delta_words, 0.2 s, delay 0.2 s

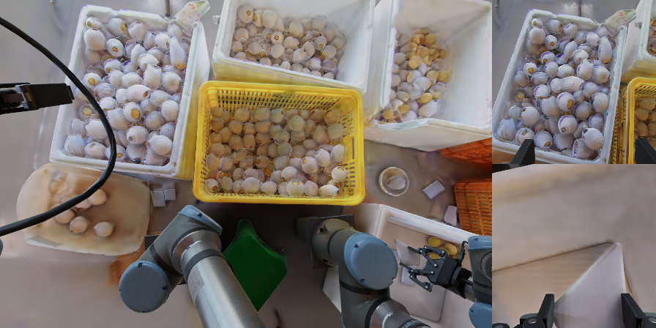R 610 812 -234, -36 90 23, 52 0 85, 62. L -307 350 149, -4 88 47, 100 -1 10, 88. Camera 1071, 4 99 12, 100 -4 0

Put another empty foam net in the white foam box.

R right 1 down 126 near 32 tipnear 1 cw 16 tipright 1 close 40 L open 1
